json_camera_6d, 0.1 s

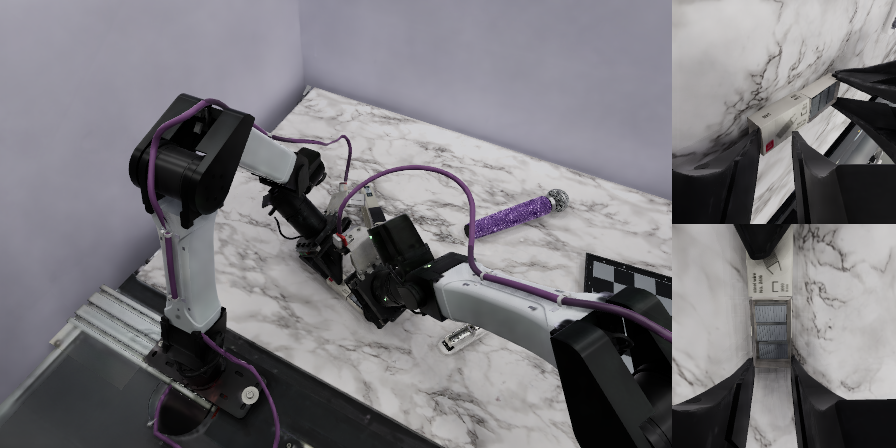R 67 150 773, -39 21 90, 71 -56 44, 28. L -1 96 817, 64 69 34, 51 -6 -86, 25. Camera 726, -1 -61 -79
{"right": {"position": [0.067, 0.150, 0.773], "rotation": [-0.592, -0.803, -0.071, 0.706, -0.559, 0.435], "gripper": 0.028}, "left": {"position": [-0.001, 0.096, 0.817], "rotation": [0.574, -0.720, 0.389, 0.511, -0.057, -0.858], "gripper": 0.025}}

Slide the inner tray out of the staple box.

{"right": {"position": [0.074, 0.156, 0.771], "rotation": [-0.597, -0.799, -0.074, 0.700, -0.564, 0.438], "gripper": 0.026}, "left": {"position": [-0.001, 0.096, 0.817], "rotation": [0.574, -0.721, 0.388, 0.510, -0.056, -0.858], "gripper": 0.026}}
